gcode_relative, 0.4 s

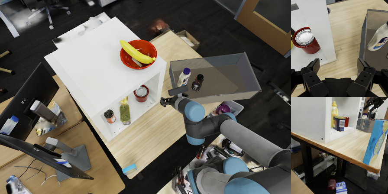R 461 -42 186, 63 -21 -75, -35 -94 -3, 76. Camera 191 358 1106, 34 -29 -89, -64 -76 0

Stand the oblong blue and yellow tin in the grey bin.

G91 G1 X17.0 Y101.6 Z5.5 A1.7 B2.3 C-2.1 S76.4
